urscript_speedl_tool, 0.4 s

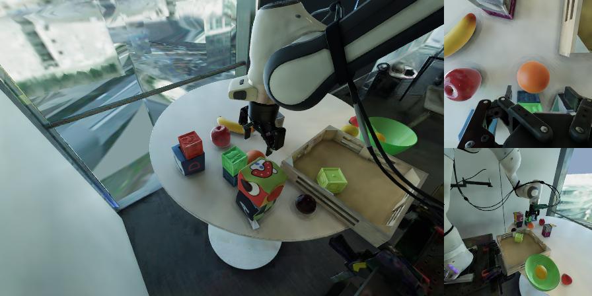R 97 404 404, 0 100 -1, 61 0 -79, 87. Camera 505, -2 71 70, 100 2 0

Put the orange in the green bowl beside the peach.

speedl(in_tool([0.002, -0.001, 0.077, -0.01, 0.00, 0.00]), a=5)
rq_move(2)
